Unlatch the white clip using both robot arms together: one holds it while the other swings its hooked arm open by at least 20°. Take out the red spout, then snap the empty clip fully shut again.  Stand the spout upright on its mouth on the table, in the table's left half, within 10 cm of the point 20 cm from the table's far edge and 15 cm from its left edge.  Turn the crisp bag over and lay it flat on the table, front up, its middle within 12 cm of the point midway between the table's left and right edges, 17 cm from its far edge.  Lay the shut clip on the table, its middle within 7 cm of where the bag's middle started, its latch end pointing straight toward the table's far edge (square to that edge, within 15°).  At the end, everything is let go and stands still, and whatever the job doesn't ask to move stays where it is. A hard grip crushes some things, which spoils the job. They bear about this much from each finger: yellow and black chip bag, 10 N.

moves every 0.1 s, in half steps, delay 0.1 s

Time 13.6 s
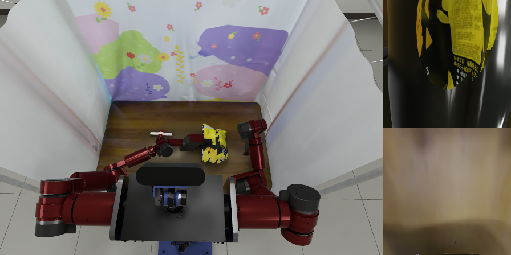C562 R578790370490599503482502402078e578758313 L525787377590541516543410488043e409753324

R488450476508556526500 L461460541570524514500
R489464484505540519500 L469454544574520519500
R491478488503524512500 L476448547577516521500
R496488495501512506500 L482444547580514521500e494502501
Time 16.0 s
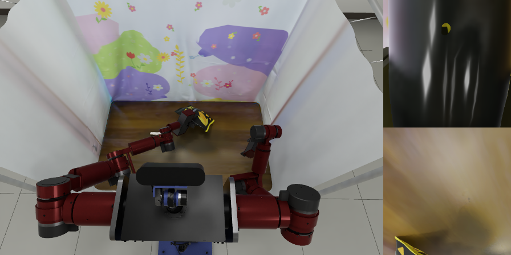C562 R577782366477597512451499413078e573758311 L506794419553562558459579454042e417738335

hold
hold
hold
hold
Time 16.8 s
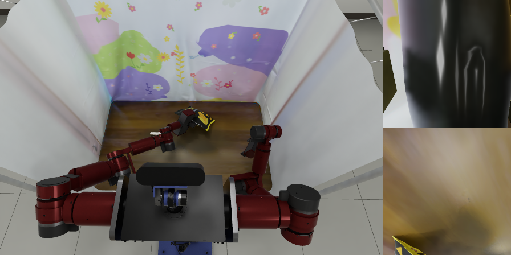C562 R577782366477597512451499413078e573758311 L506794419552562558459578453078e419737335

L504500505496498505500e530492490
L500500500492500507500e526494489
L499500489490500507500
L489500481491500508500
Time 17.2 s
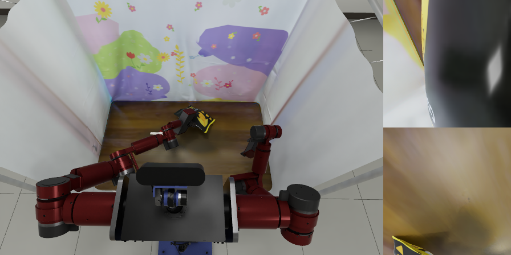C562 R577782366477597512451499413078e573758311 L505794419548568555455574450078e421736334

L479506474491500508500
L475522471490500507500
L475532471491500506500
L473536469494500505500e491538473
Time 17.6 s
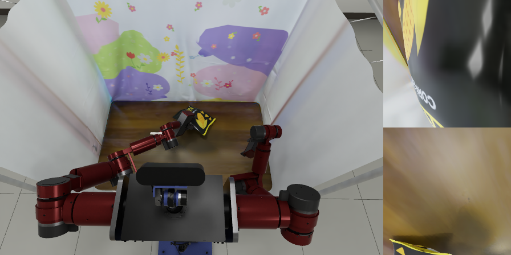C562 R577782366477597512451499413078e573758311 L501797414545574551451568445078e418740332

L472540468494500505500e493540467
L470526460492500504500
L463510456492500507500
L463478456488498509500
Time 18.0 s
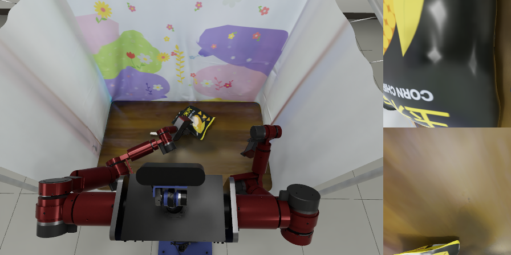C562 R577782366477597512451499413078e573758311 L493802406541578547448563442078e415747328

L463448459486498509500
L458434476477488507500e512486507
L451432488468476508500e530464520
L446434499458458503500
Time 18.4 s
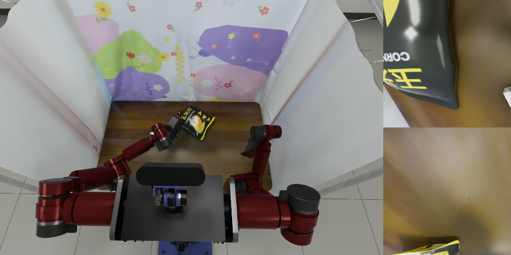C562 R577782366477597512451499413078e573758311 L483790399530589535451546426078e414744330

L430440509450444502500
L429442511450444502500
L430444512452444501500
L450458509464460500500e488420546
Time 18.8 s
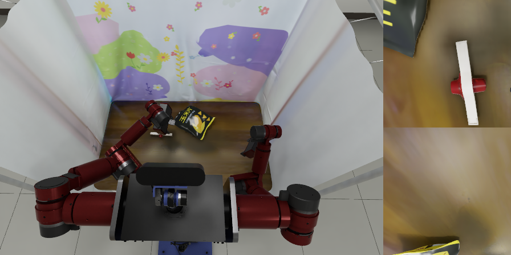C562 R577782366477597512451499413078e573758311 L465779400518598508490510401078e418730339

L470470507479476501500e483442535
L479486504490488503500
L496494502
hold
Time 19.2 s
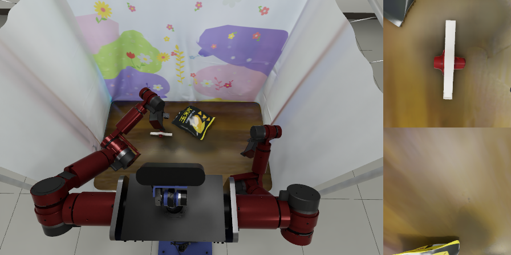C562 R577782366477597512451499413078e573758311 L461775401517599501501501400078e416721344

hold
hold
L490516497498500499460
L478532499500500500460
L451566498500502500474
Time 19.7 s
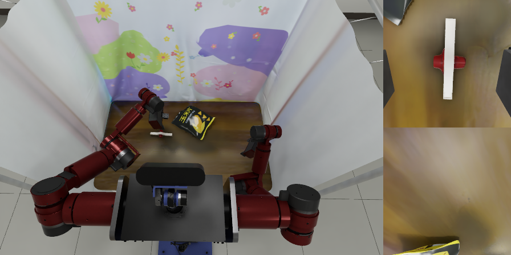C562 R577782366477597512451499413078e573758311 L459778401517598501501501400043e413724343

L431592495498504499492
L422604493
L421604495497502500500
L442574493e456528492
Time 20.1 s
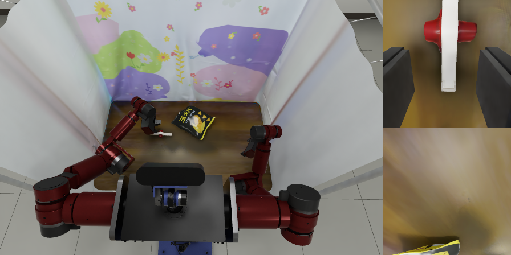C562 R577782366477597512451499413078e573758311 L444798401518598500498501400036e405735340

L464546495
L481522498
L494506498
hold
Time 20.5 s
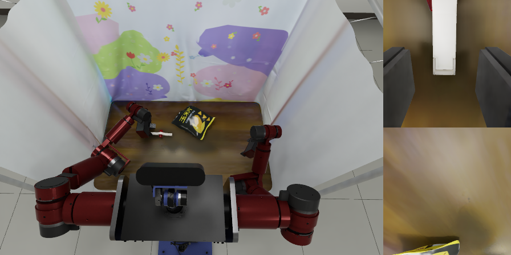C562 R577782366477597512451499413078e573758311 L439804401518598500498500400036e400738339

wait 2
L498508499500502500500
L494516501
L490528500
L490534500499502502500
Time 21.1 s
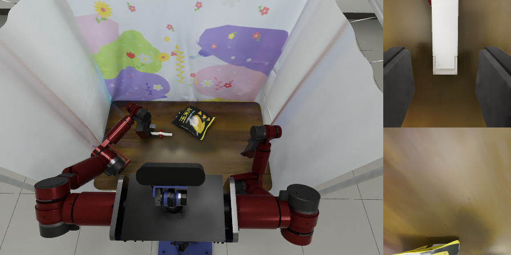C562 R577782366477597512451499413078e573758311 L438807401518598500497500400036e400738339

L494528498
L498518499
L498510499500500500464
L501504498500500500464
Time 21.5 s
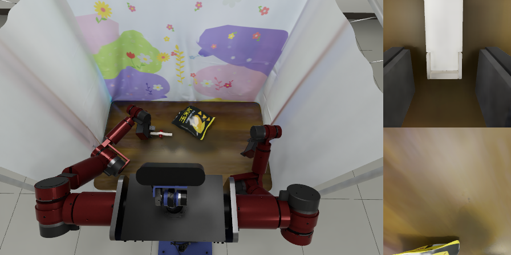C562 R577782366477597512451499413078e573758311 L437812401517598499496500400019e400738339

L500502500500500500481
L500500500500500500486
L501500498500500500486
L501500498500500500486
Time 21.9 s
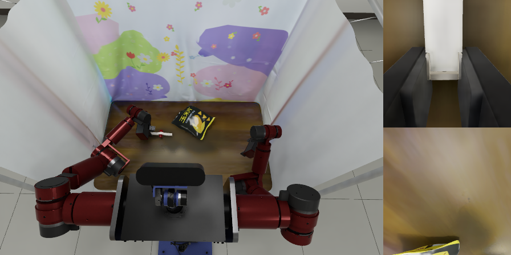C562 R577782366477597512451499413078e573758311 L437812401517598499496500400015e400738339

hold
hold
L502496497500502500490
L506492495
L520486490500510500490
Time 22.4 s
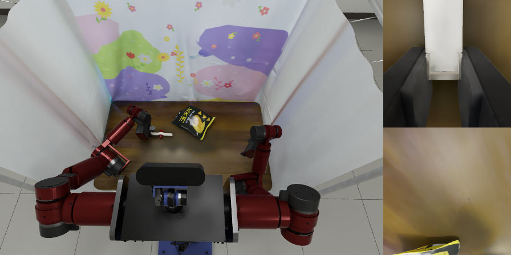C562 R577782366477597512451499413078e573758311 L438811400517599499496500400015e400739339

L532482482500518500490
L552484472500528500490
L566488463500536500490
L573494458500538500490
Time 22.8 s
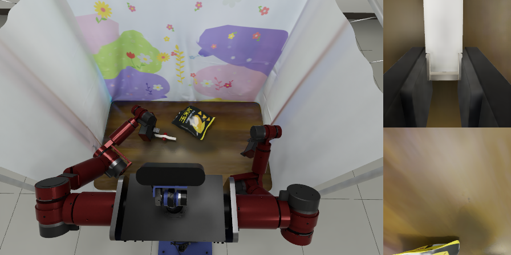C562 R577782366477597512451499413078e573758311 L448808394516599496475500403015e405738338

L577500456498540499490
L574504456498538499490
L572506459501536498490
L557510465501530498490
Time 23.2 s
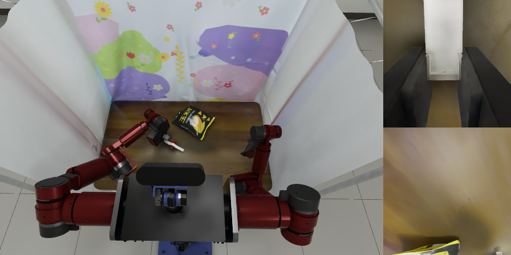C562 R577782366477597512451499413078e573758311 L463809385515599491448500414015e413736337

L542514474500522500490
L525512484500512500490
L513506493500506500490
L505504496e500490507
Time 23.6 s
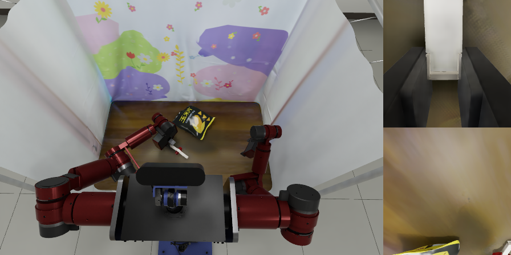C562 R577782366477597512451499413078e573758311 L469812381514598489440500420015e417734337

Le497492508
hold
hold
hold
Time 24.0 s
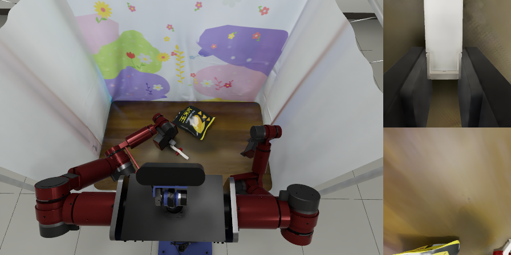C562 R577782366477597512451499413078e574758311 L470812381514598489439500421015e417734337

R496500505503500500500e501500498
R489496514504502498500e502502497
R479492527508504496500e506500499
R466490537512506494500e507500498
R451490541512506494500e508500496
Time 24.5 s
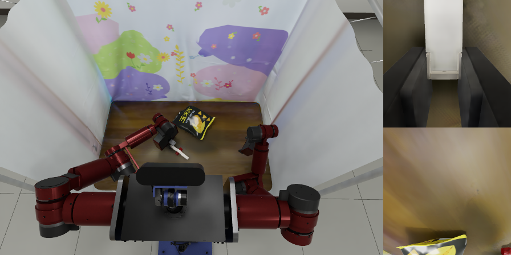C562 R572780372480596519448506415078e575758311 L470812381514598489439500421015e417734337

R436490541515504497500e510500497
R418494538516504499500e511502496
R401500527512504501500e511500496
R391508514510504503500e508500496
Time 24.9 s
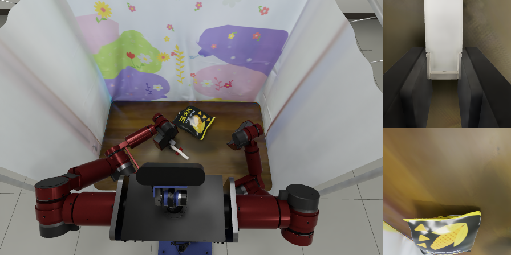C562 R553778380481593531444516419078e576758310 L470812381514598489439500421015e417734337

R383518498508502506500e509502492
R379530480504502508500e509502492
R380540463500500510500e507504490
R385548450496500512500e504504491
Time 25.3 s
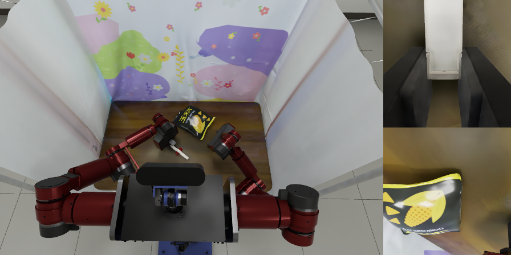C562 R526784377475590535441515420078e578759309 L470812381514598489439500421015e417734337

R399554441493502510500e503502492
R414556434490500507500e503502492
R429552435490500507500e500502493
R445544443491500506500e500502493
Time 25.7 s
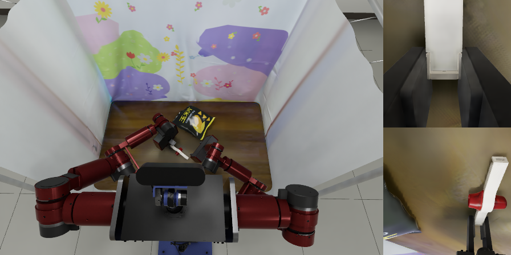C562 R506795364468590529439504421078e578759308 L470812381514598489439500421015e417734337

R463536456492500504500e501502496
R479522474e502502497
R494508491e501500498
hold
